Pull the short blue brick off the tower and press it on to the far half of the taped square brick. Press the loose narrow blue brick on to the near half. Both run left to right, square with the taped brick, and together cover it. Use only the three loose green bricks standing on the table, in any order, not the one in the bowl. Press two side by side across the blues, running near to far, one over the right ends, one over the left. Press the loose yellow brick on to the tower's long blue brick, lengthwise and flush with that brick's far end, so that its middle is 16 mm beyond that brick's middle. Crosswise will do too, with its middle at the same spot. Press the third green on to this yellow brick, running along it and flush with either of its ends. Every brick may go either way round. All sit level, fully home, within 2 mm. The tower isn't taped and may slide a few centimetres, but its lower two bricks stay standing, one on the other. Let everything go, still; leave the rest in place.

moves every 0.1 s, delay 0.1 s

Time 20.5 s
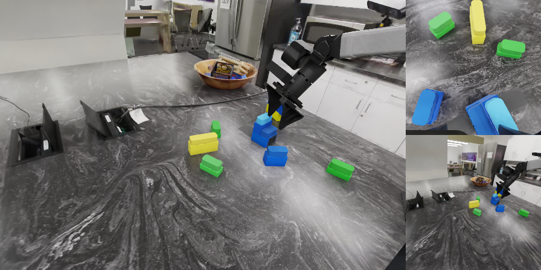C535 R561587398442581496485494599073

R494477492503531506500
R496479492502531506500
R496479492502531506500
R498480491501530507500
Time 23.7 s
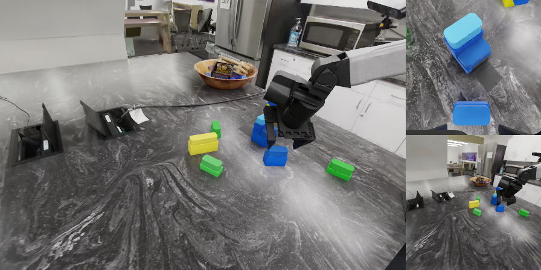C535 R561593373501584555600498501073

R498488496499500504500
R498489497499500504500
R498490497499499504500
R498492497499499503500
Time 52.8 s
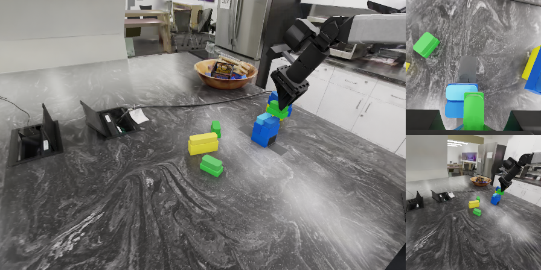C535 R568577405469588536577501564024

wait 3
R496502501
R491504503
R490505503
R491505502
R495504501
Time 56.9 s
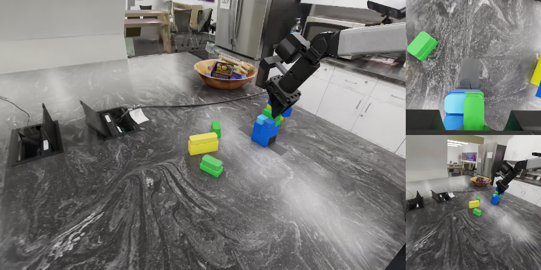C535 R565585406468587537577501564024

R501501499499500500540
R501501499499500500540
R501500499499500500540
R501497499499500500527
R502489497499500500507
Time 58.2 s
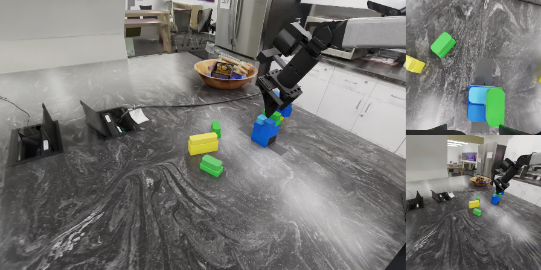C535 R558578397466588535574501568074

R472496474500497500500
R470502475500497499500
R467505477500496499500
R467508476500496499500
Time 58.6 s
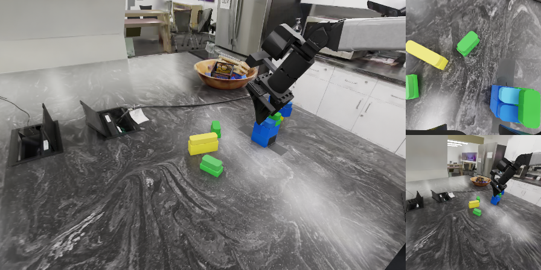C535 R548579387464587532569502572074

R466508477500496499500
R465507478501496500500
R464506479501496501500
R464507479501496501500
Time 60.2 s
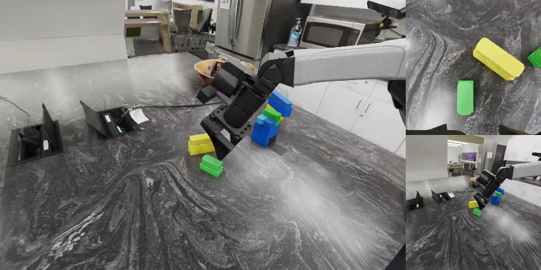C535 R519593364461588526557502582074

R488501496
R488500496
R491499498
R492498500
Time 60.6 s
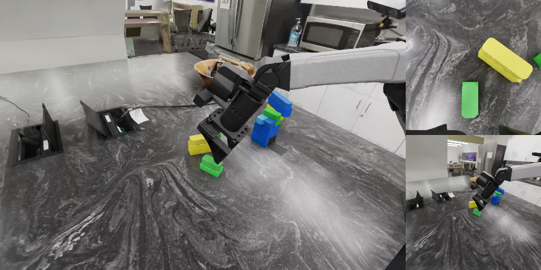C535 R517594363460588525556502583074

R495497502
R495497502
R495496502
R495497502
R497497501
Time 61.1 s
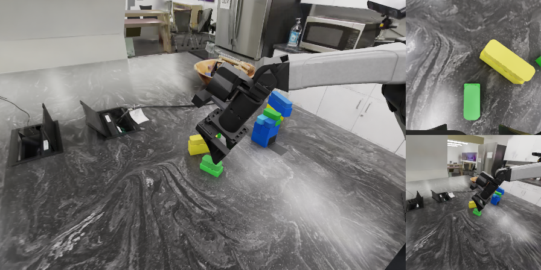C535 R516594363459588526556502583074

hold
hold
hold
R502501499
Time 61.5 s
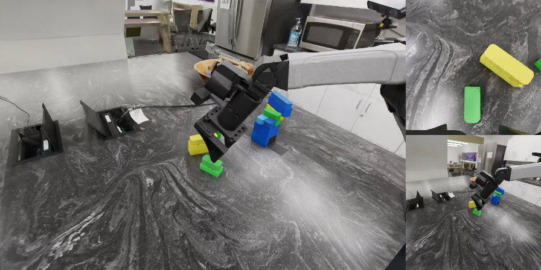C535 R515593363459587526556502583074

R502501499
R502501499
hold
hold
hold
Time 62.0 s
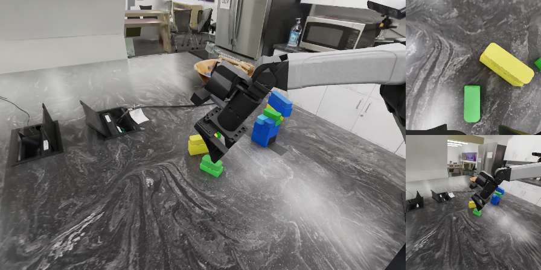C535 R516593363460588526556501583074

hold
hold
R498505501500500500477
R497511501500500500477
R496516501500500500489
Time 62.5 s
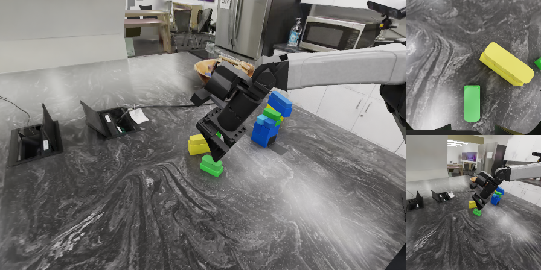C535 R516594363460588526556501583041

R495518501500500500509
R495516501
R496516502
R497515503
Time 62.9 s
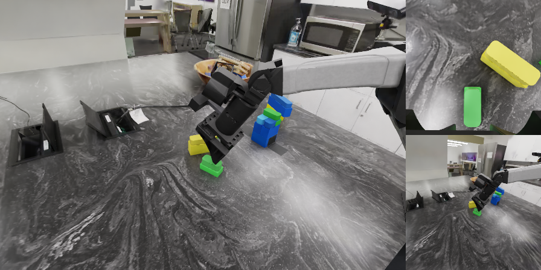C535 R515598363461588526556501583049

R497515504
R498513504
R498513504
R498514505
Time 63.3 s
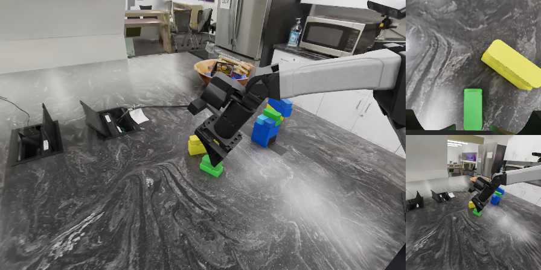C535 R514600364461588526556501583049

R498513505
R499512504
R500509503
R500507503
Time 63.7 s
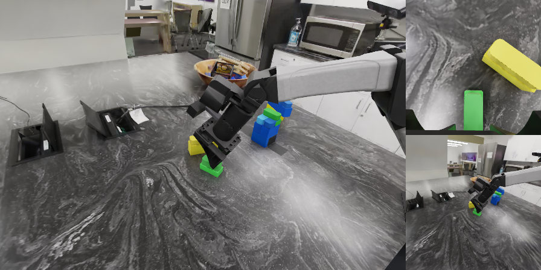C535 R514602364461588526556501583049

R500506503
R500506503
R500506502
R500503501
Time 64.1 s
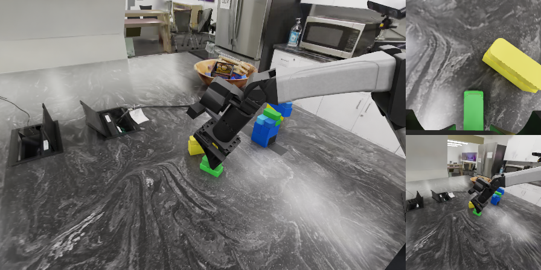C535 R514603364460588526556501583049

R499502501
hold
hold
hold
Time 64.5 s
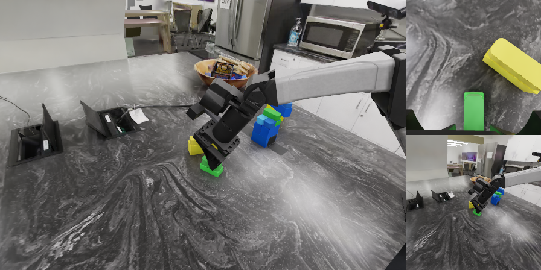C535 R513603364460588526556501583049

hold
hold
R501500500500500500460
R501500500500500500460
R501500500500500500464
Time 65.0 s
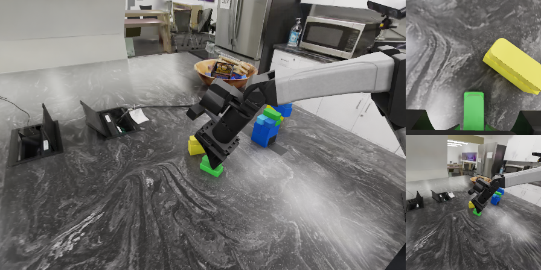C535 R513603364460588526556501583024

R501500501500501500477
R501500501500501500478
R501500501500501500478
R502490501
R502480500
R509468506
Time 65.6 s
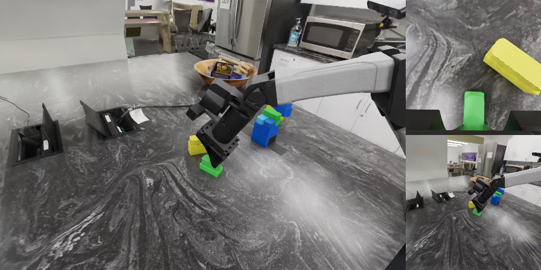C535 R513603364460588526556501583023

R516456512500503500490
R527448522500506501490
R537439529501507503490
R539436529501507504490
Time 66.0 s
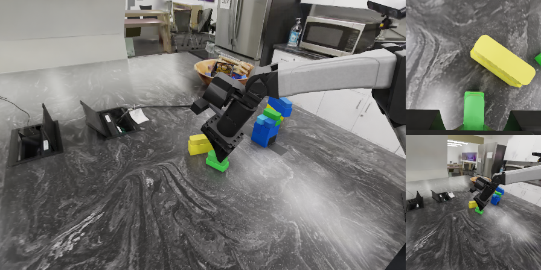C535 R520598370465590527561500580023

R538442525502507504490
R534455519501505503490
R535468515500505501490
R537473516499505499490
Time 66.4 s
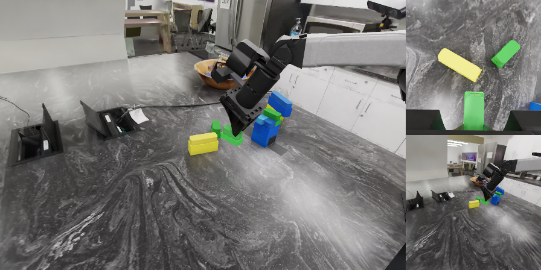C535 R530585379464588532567501574023

R537472517500505500490
R537469520500505502490
R538468520501505502490
R535469518501504503490
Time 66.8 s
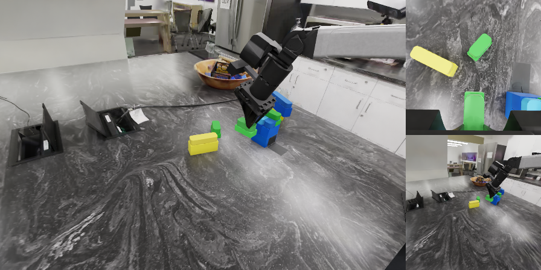C535 R542581388469589533573500568023

R524475510501502502490
R521480506
R518483504501500502490
R519484505
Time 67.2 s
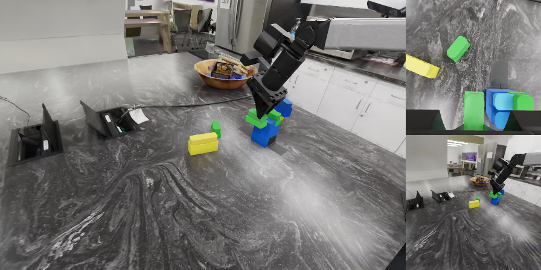C535 R549579393470589534576500565023

R517482506501501503490
R512480506502500504490
R508481504502500504490
R506483501502499504490
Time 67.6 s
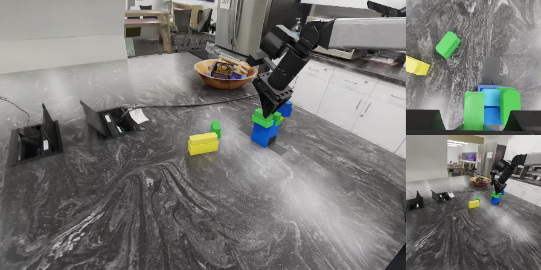C535 R554579396472590534577500563023

R506485502503499504490
R507486503503499504490
R508487504503500503490
R508487505503501502490
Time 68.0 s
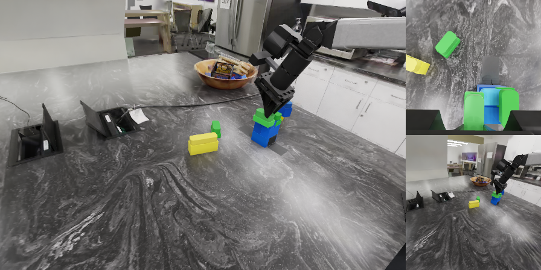C535 R555579396470589534577501564023

R507488505503501502490
R507488504503501501490
R507488503503501501490
R507488503503501501490
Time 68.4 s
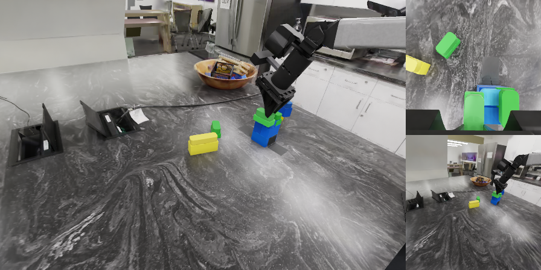C535 R555579396469589533576503564023

R507488503503501501490
R507488503503501501490
R505489503
R503491501
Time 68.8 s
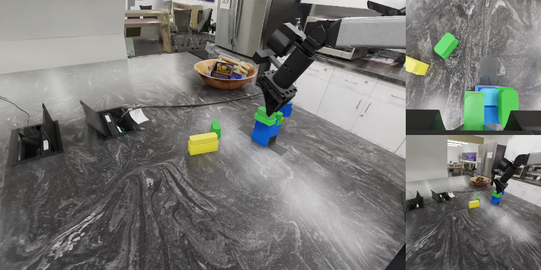C535 R557578397469588535577502563023

R500494498
R499496497
R498498497
R498499497
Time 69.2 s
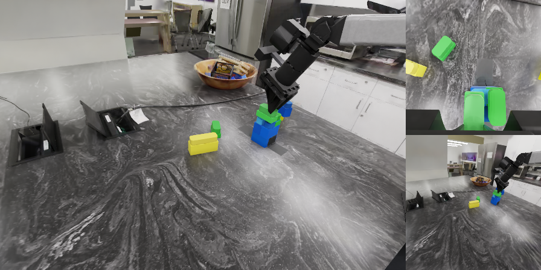C535 R558576398469588537578501563023

R498500498
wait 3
R501501504500499500490
R503503508500498500490
R502503509500497500490
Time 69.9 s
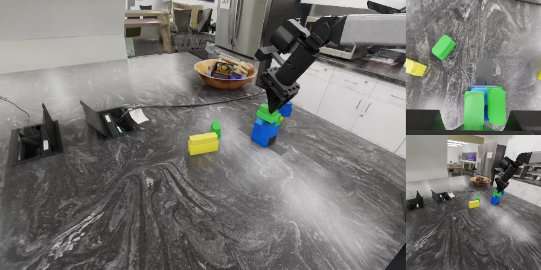C535 R558576398469588536577501564023

R501504509500497500490
R500505507
R498506505
R496508504
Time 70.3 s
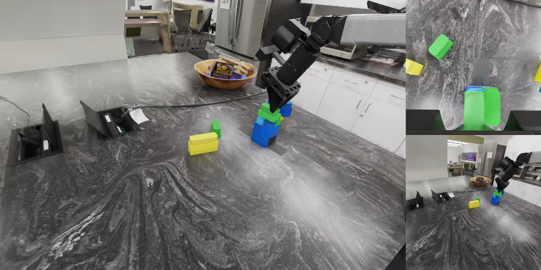C535 R559576399470588537576499565023

R496510504
R496512504
R496514503
R496515503
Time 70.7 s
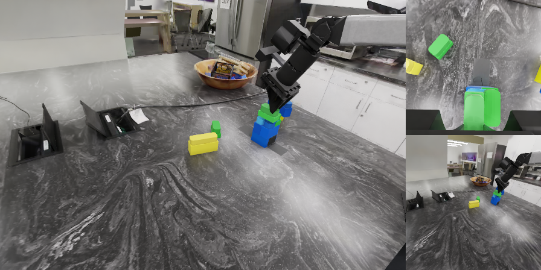C535 R559578399470588537576499565023

R496514504
R495513505
R495511505
R495510504
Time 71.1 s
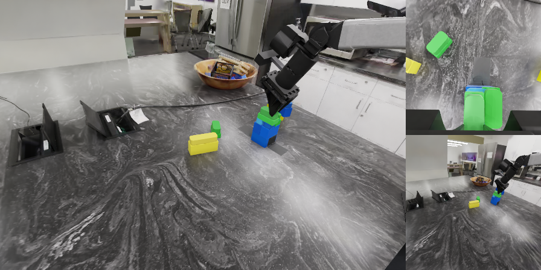C535 R559580399470588536576499565023

R497510503
R497509503
R497508502
R498508502
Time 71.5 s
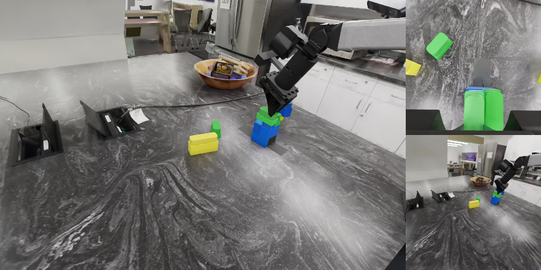C535 R559580400469588537576499566023

R498508502
R498507502
R499506501
R499505501
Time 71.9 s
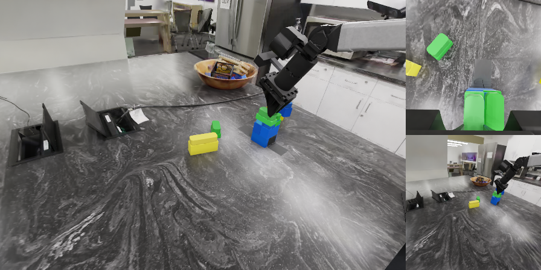C535 R559581400468587537575500566023

R499505501
R499504501
R499504500
R499504500
R500503500
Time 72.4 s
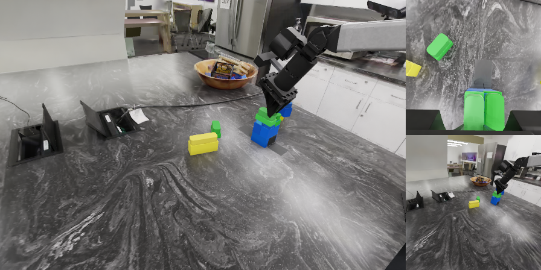C535 R558581400468587536575500566023

R500502500
hold
hold
hold
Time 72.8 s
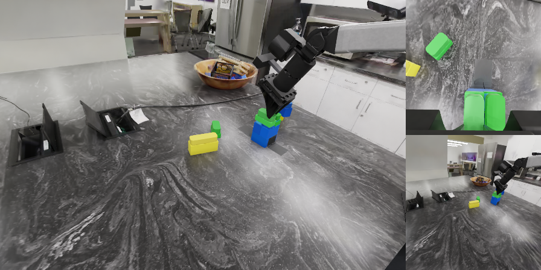C535 R558582400468588536575500566023

hold
R500499499500500500514
R500498500500500500509
R501493499500500500509
R501487499
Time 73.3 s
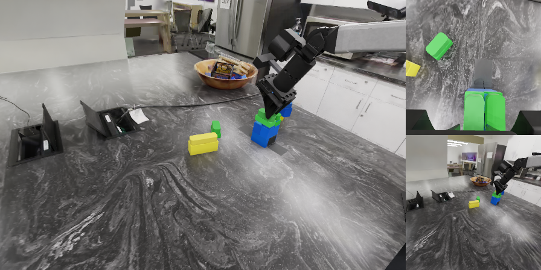C535 R558582400468588536575500566028

R501485501
R500483504
R500487513
R502492521
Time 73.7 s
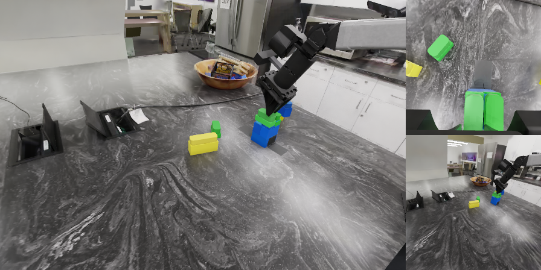C535 R558579401468588536575501566032

R503499519
R503503512
R502507503
R499509499
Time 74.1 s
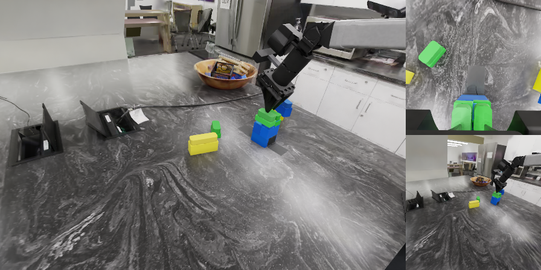C535 R559580406469588536576500565032

R503518494497499497500
R509525490494499493500
R514529485491499490500
R518535481489499488500
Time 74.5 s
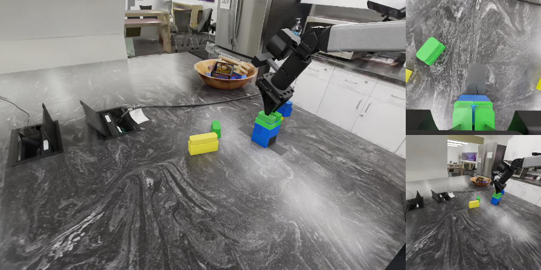C535 R559583406469589535576501565032

R517534481489499488500
R517534481489499488500
R511522487493499492500
R505511493497500496500
R501503497499500499500
R498496501502500501500
R498496500
R498497500
R498497500
R498497500
R499497500
R498497500
R498497500
R499497500
R500497500
R500497500
R500497500
R500498500
R501498500
R501498500
R501498500
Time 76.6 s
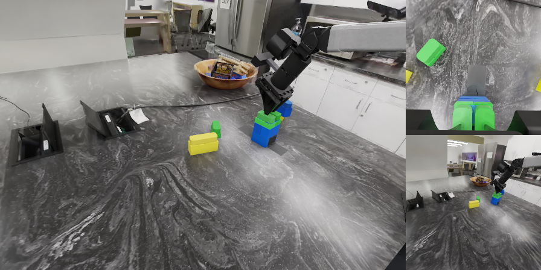C535 R559583406469588536576500565032

R501498500
R501498500
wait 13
R500500500500500500540
R500499500500500500540
R500499500500500500530
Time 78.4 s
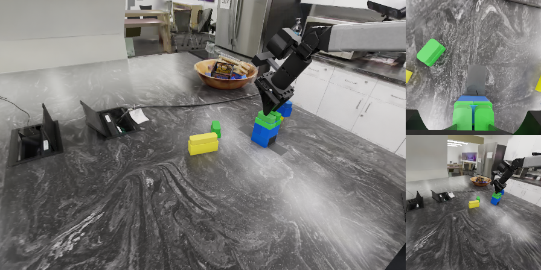C535 R559583406469588536576500565066

R500499500500500500508
R500489500
R500478500
R489473497501495501500
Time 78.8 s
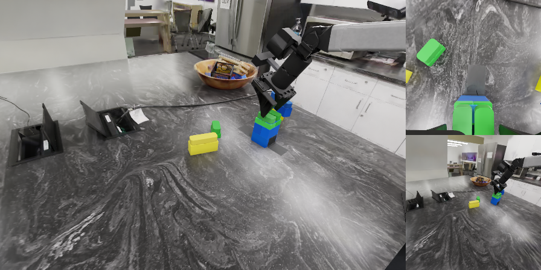C535 R559581406469588536576500565075

R479474494502490502500
R471490488502482502500
R466505482500477501500
R464515482500473501500
